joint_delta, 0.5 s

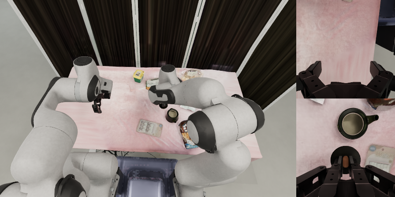R joints 4 0 15 -141 -1 139 67, 443 -96 147, -2 -3 -100, -100 2 2, 10. L joints 1 -42 1 -154 1 112 45, 324 262 299, -1 0 -100, -100 -2 1, 85. Camera -139 -3 1093, 54 1 -84, 4 -100 1

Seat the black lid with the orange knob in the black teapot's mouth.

R472458461406530567395490
